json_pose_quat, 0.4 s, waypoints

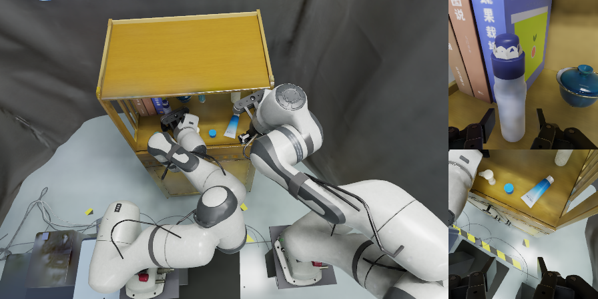R 316 -133 272, 28 14 -95, 43 -90 -1, 55. L 597 196 41, 83 39 -40, 43 -90 2, 56. Camera -138 -15 1081, 46 -2 -89, -8 -100 -2
{"right": {"position": [0.316, -0.133, 0.272], "rotation": [0.037, -0.964, -0.216, -0.152], "gripper": 0.055}, "left": {"position": [0.597, 0.196, 0.041], "rotation": [0.114, -0.814, -0.189, -0.537], "gripper": 0.056}}

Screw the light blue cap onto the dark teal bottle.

{"left": {"position": [0.596, 0.106, 0.072], "rotation": [0.105, -0.821, -0.170, -0.536]}}
